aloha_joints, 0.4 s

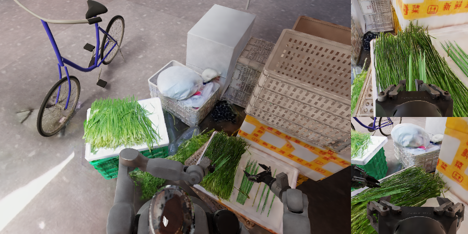R joints -146 49 112 122 58 -30 -45, 298 -457 216, 74 29 -60, 35 -94 -2, 102. L joints -9 -86 65 -108 -112 22 -65, 381 -272 101, 47 -52 -71, -75 -66 0, 22. Camera -92 -13 1326, 57 -2 -82, -5 -100 -1
[-0.149, -1.505, 1.140, -1.878, -1.949, 0.388, -1.127, 0.22, -2.541, 0.855, 1.949, 2.125, 1.013, -0.526, -0.786, 1.00]

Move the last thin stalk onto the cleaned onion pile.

[-0.209, -1.454, 1.055, -2.035, -2.077, 0.400, -1.249, 0.22, -2.541, 0.855, 1.949, 2.125, 1.013, -0.526, -0.786, 1.00]
